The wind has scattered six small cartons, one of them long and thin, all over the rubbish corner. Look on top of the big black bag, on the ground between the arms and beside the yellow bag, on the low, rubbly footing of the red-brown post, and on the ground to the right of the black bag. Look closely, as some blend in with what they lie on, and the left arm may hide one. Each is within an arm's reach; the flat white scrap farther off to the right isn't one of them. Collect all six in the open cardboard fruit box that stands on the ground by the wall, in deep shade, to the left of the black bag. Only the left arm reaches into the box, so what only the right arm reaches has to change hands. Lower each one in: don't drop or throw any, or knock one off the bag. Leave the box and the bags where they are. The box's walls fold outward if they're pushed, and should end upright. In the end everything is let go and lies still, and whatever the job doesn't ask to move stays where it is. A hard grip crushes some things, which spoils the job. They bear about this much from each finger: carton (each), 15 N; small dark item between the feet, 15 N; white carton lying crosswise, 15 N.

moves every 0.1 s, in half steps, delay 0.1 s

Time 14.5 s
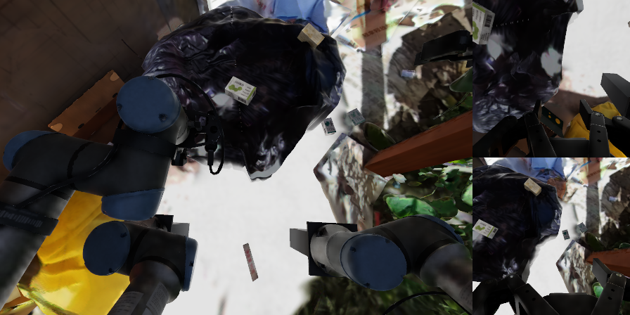C574 R594586321503589545600500494087 L468636299492598520490519402056

L602424465507544501500
L600424463507544501500
L564450478505528502500
L526478489501510502500
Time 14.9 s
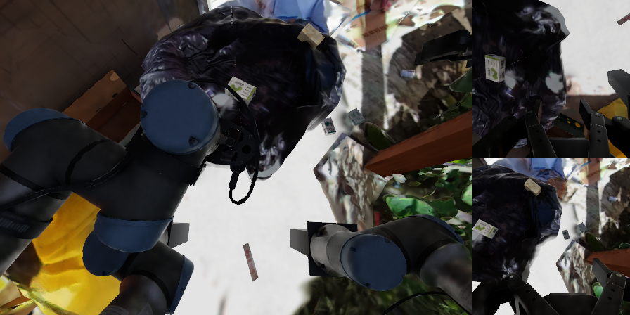C574 R594586321503589545600500494087 L486623293497597525465522409056

hold
hold
hold
hold
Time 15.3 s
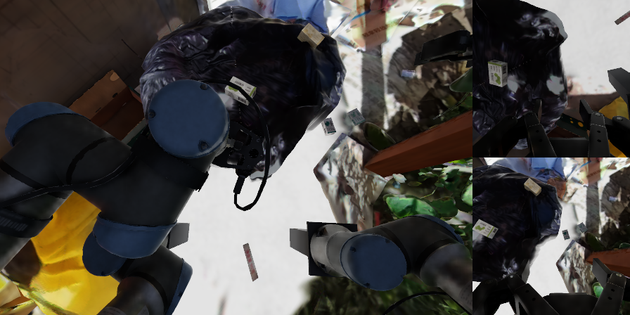C574 R594586321503589545600500494087 L485623293496597525466522409056

L503502503
L514510507499504498500
L532524515499508498500
L551542518497512497500
L567560520495514498500
L579578519492516497500
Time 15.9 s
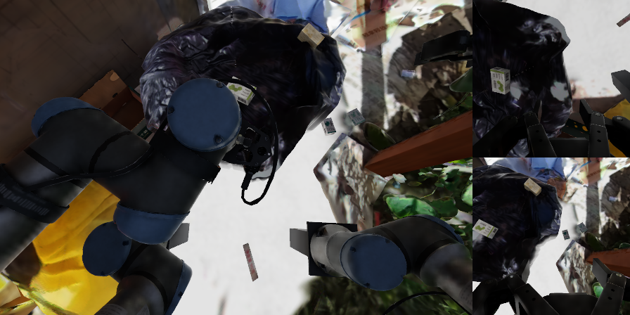C574 R594586321503589545600500494087 L493629297500597523461521410056

L593594516490520497500
L601612510490522497500
L608626499490524496500
L611644485488524496500
